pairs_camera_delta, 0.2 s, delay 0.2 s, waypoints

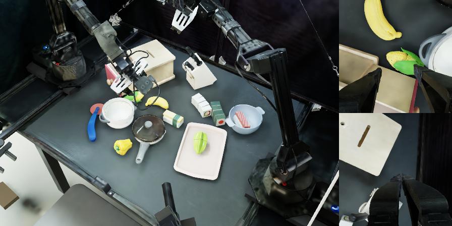R 28 -325 1184, -33 20 92, 46 -82 34, 0. L -121 -91 1174, 22 43 87, -65 73 -19, 43. Camera 915, 1 -67 -75

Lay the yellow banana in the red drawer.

R: position x=+0 y=+1 z=+0 rotation rx=+0.1 ry=-0.1 rz=-0.3 | L: position x=+25 y=-4 z=-4 rotation rx=-3.9 ry=-5.1 rz=-10.9 grip=+1
